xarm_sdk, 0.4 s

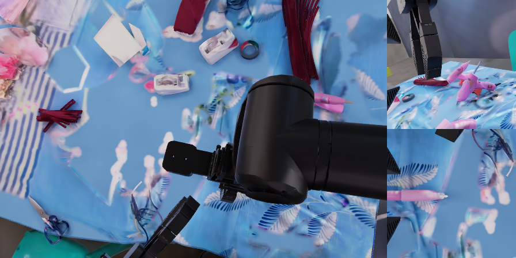R 373 92 179, 1 23 -97, 99 -17 -3, 58. L 309 166 231, 79 -54 -29, -3 44 -90, 56. Camera 310 2 852, 23 25 -94, 5 -97 -24
right.set_servo_cartesian([372.7, 92.4, 178.6, -178.3, -13.4, 80.1])
right.set_gripper_position(455)
left.set_servo_cartesian([308.6, 165.9, 230.8, -108.1, 19.3, -130.9])
left.set_gripper_position(441)

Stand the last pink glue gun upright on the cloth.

finish()
